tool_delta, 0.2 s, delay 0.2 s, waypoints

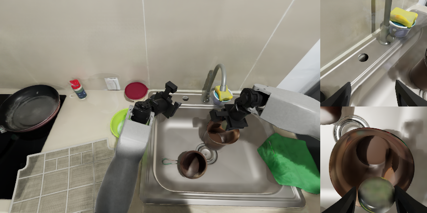R 302 619 345, -8 99 6, -8 -7 99, 48. L 73 567 434, 65 46 60, 68 0 -73, 55. Base. Head 0 54. Camera 712, 1 81 58, 100 -1 0

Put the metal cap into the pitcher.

R499504510500500500493 L500500500501499500501 B500500501 E500500
